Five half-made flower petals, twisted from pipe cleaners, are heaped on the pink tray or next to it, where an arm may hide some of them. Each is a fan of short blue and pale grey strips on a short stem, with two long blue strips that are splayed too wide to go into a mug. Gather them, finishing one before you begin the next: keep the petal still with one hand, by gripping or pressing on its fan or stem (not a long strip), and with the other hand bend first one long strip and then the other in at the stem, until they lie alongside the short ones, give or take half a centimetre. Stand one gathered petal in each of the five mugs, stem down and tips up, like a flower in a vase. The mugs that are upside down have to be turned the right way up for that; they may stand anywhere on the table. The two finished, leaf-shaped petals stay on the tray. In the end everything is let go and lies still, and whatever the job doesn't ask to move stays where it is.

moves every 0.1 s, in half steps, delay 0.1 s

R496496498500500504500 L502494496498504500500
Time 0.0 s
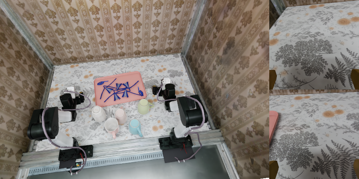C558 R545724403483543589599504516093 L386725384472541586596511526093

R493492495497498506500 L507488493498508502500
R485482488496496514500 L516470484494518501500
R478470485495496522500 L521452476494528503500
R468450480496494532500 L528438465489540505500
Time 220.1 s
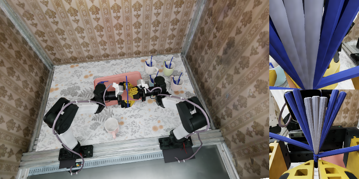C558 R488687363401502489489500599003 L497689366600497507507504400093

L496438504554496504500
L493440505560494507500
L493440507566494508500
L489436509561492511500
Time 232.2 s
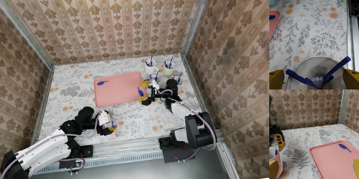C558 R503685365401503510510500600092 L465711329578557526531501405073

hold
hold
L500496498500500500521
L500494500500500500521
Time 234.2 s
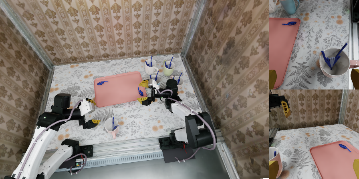C558 R503685365401503510510500600092 L447686333576557530534505406093

L503498476494508499500
L502496482496506500500
L502494484
L502494486
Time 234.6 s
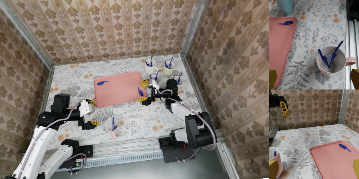C558 R503685365401503510510500600092 L447686332577558527531504405093

L501494488
L501498492
L500498496
hold
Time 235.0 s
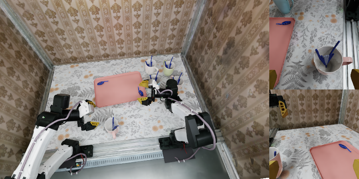C558 R503685365401503510510500600092 L447686330577558526530502405093

hold
hold
hold
hold
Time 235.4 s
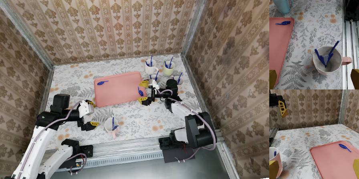C558 R503685365401503510510500600092 L447685330578558525530502405093

hold
hold
hold
hold
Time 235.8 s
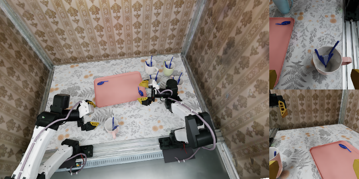C558 R503685365401503510510500600092 L447685330578558525530502405093

hold
hold
hold
hold
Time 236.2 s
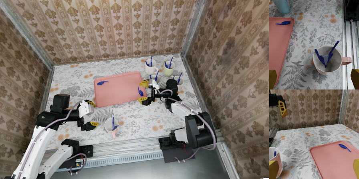C558 R503685365401503510510500600092 L447685330578558525530502405093

hold
hold
hold
hold
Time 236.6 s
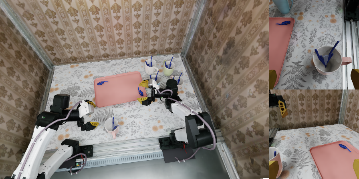C558 R503685365401503510510500600092 L447685330578558525530502405093

done
